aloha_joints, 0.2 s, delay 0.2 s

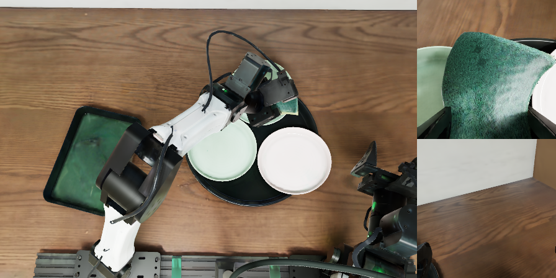R joints -23 10 13 -11 -3 4, 226 -338 224, 93 -34 -16, -35 -93 -5, 96. L joints -37 121 85 -15 20 29, 396 -119 100, 27 -63 -72, -95 -31 -8, 53. Camera 25 31 899, 32 1 -95, 2 -100 -1
[-0.646, 2.105, 1.487, -0.253, 0.357, 0.504, 0.56, -0.405, 0.176, 0.221, -0.193, -0.047, 0.069, 1.00]

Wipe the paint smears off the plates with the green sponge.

[-0.599, 2.131, 1.527, -0.237, 0.222, 0.461, 0.38, -0.405, 0.176, 0.221, -0.193, -0.047, 0.069, 1.00]
